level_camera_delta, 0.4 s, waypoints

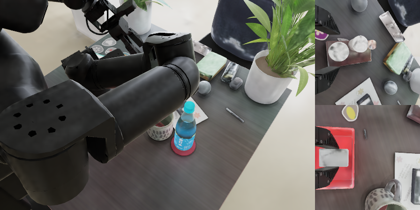R -177 721 538, 14 99 10, 53 1 -85, 40. L -68 687 820, 57 82 5, 7 1 -100, 72. Camera 790, 0 79 61, 100 0 0

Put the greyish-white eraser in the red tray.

R500517500500500500460 L510521499500500501499
